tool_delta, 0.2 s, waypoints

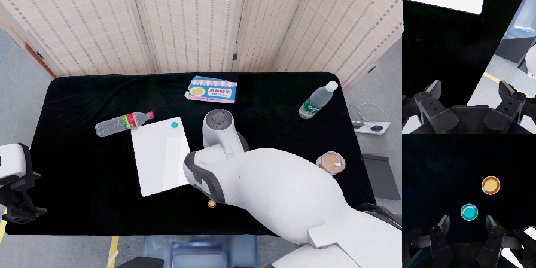R 49 825 251, 2 100 0, -52 1 -85, 56. L -411 551 73, 1 100 -3, 44 -3 -90, 85. Camera 859, -1 92 39, 100 1 0

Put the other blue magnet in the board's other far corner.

R507501506499498502499 L500500500500500500500
